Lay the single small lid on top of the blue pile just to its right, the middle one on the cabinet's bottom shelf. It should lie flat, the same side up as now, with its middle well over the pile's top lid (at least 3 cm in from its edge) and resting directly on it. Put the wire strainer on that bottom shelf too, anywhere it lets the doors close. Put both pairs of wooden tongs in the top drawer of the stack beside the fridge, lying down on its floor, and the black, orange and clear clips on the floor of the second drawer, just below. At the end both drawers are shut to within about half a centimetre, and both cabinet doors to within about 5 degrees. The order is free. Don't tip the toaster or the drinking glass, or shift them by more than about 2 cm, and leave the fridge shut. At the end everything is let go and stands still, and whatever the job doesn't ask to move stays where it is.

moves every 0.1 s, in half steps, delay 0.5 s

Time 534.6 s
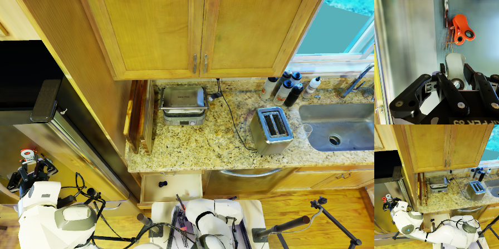C560 R373678319449526582414495449032e511711241

R622594494491496445490
R606576494494496454490
R572550494498496468490
R548532494499496478490
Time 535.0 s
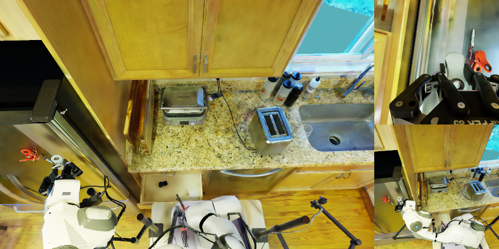C560 R392691320458543580416514448032e526709239

R532520496500498486490
R524514495500498488490
R522512495500498488490
R519510493501498490490
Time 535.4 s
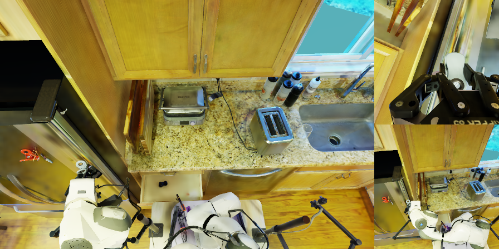C560 R407703319468556576421529446032e536708240

R517508494501498492490
R512504496
R508502499
hold
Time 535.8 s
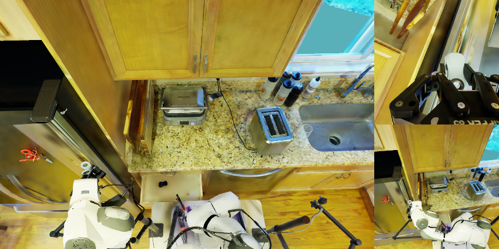C560 R410705319470557576423532445032e539709239

hold
hold
hold
hold
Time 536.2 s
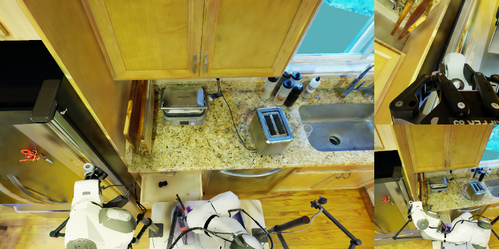C560 R412706318471558576425535444032e540709239

hold
hold
hold
hold
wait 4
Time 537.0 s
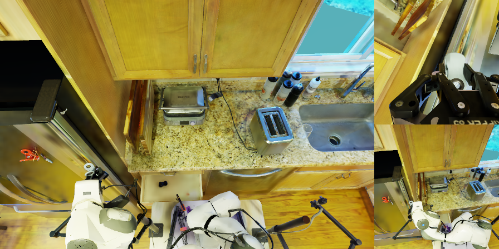C560 R412707319472558576425536445032e540709239

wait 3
R506522517496500497490
R517544536491498491490
R537586568481496480490
R551620592474492471490
R558644605467490468490
R559656607465488466490
R554658604465486466490
R552658602466484468490
R552656600466484470490
R552654602466486470490
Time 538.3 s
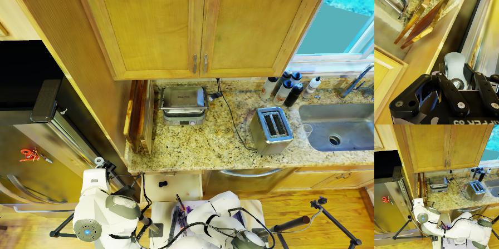C560 R421720332481568571429540443032e541706243

R552650602466486470490
R553648608468488470490
R545650595472486471490
R537654580472486473490
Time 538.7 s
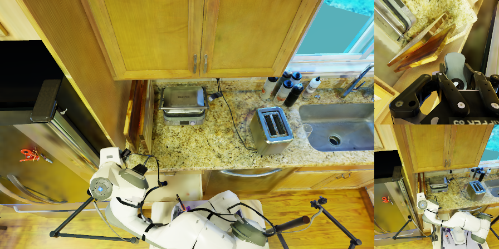C560 R430740348492580560437542435032e540701251

R519666540475484479490
R507672505478482485490
R497680474481482490490
R492684453483480492490
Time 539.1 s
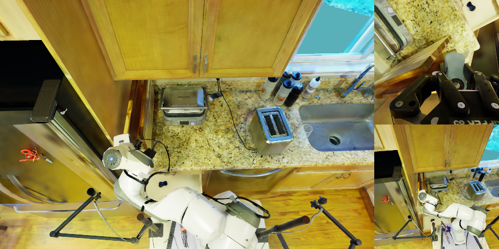C560 R440763363505590544447540425032e534695263

R488686443483482494490
R488688441483484494490
R488690441483486496490
R486692441481488496490
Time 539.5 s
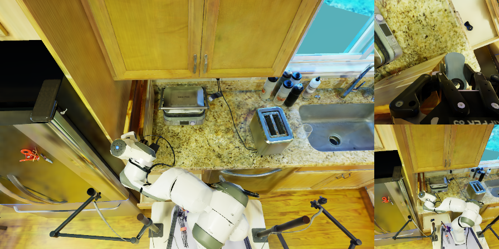C560 R445788369513594532457535417032e526691278

R484694440479488497490
R480696438479488497490
R481690446481482492490
R480684456483476490490
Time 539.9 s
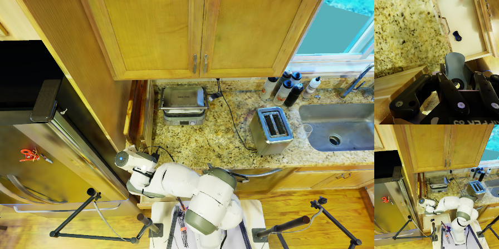C560 R445819360517596525470529409032e518691293

R481668476487460481490
R483656490493448477490
R486644502498436470490
R492634513503430465490
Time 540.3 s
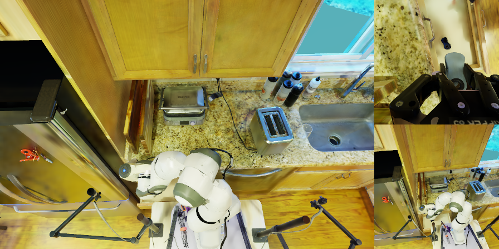C560 R446846352520596519481523405032e507697314

R494628519505422463490
R495626523507420461490
R493622525508426467490
R489620526508434473490
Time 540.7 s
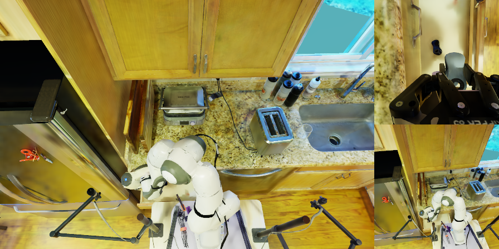C560 R446867349525595519504519402032e497709332

R480614531511452489490
R473608536512466500490
R461598543513490522490
R451592545513510541490
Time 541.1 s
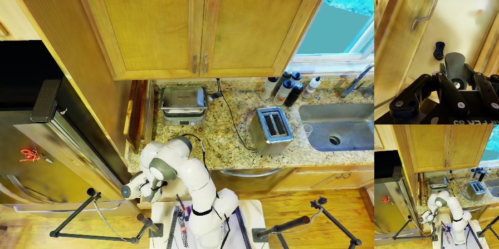C560 R448886351531589533544517412032e483725339

R441588542511526555490
R437586541510536563490
R448582537505532552490
R462582531501524540490
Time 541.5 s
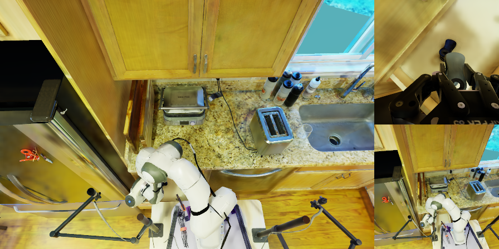C560 R446902356527585545566518427032e474739341

R477570521497516525490
R484560516494510515490
R489540506493506509490
R488524498493504507490
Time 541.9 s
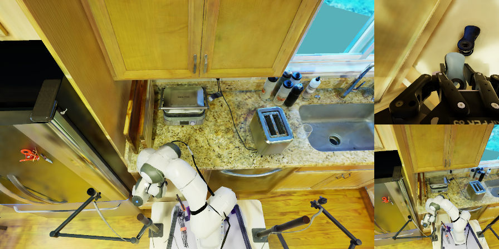C560 R440914364511585552552540424032e471750344

R489512493493504507514
R490504489493504507514
R492502489495504505514
R494502489495504505509
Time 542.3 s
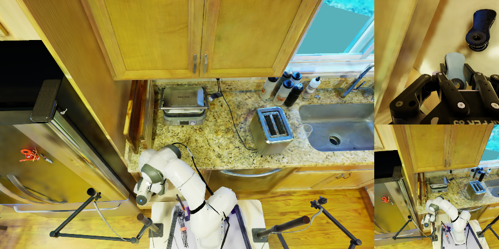C560 R437924370505584553542547422032e471759346

R497502490495502505500
R499502492
R501500494
R501500496
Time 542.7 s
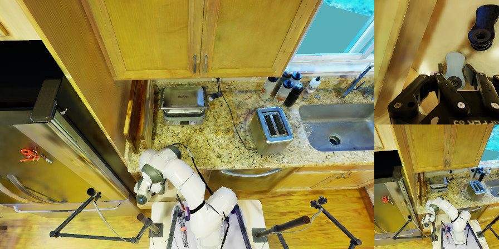C560 R437925370504585553541547422042e471761346

R501500496
R501500496
R502500498
R504500497
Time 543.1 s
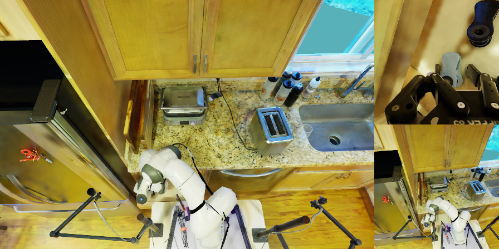C560 R436926369503586551539546421047e471761346

hold
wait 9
R499496504
R495496507
R493496509
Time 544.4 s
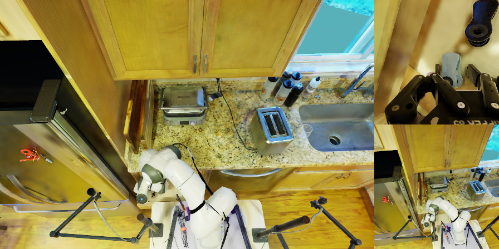C560 R436926369502586551539546420047e471761346

R493468493
R493442477
R506422473508492481500
R521410473513484462500
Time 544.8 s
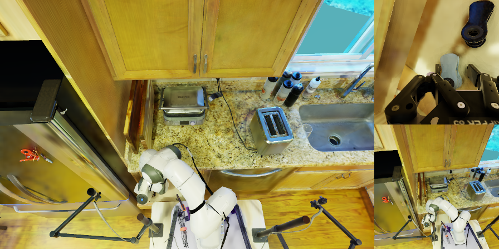C560 R437926368503586550540545420047e471761346

R538406483521474443500
R547404486523468430500
R543394478512470440500
R536382471502476451500
R523356461481488476500
R514334454467496494500
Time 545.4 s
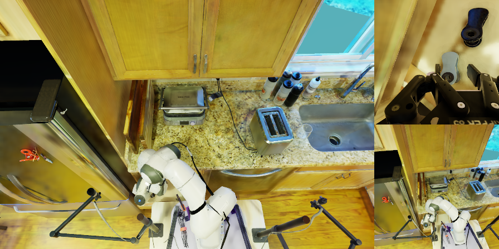C560 R437919366508585552546543422047e470755344

R507316445453506510500
R506306441448510521500
R516296455457522526500
R526292470469530528500
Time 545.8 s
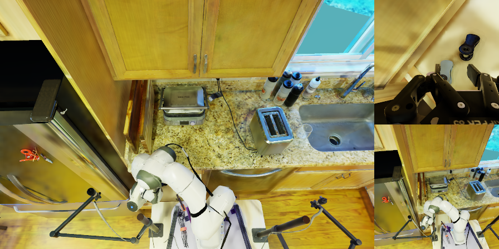C560 R440906362520579558565533431047e469744337

R539284493488544528500
R548280512504556528500
R554274525514564526500
R559272531520568526500
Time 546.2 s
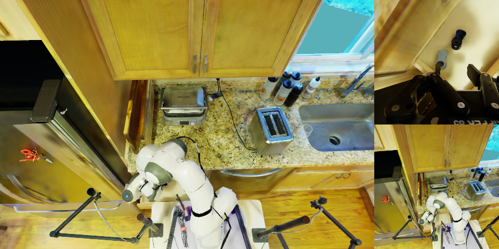C560 R437883354516591538559522422047e482723335

R561272534522570525500
R563274536522570525500
R568276537521572523500
R565280532519572524500
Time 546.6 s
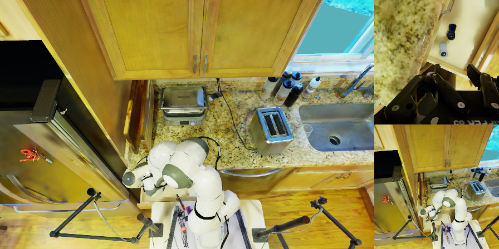C560 R437854355508596526532523408047e502702323

R560284526517574524500
R554288523516576526500
R538294509514570528500
R524298499514562528500
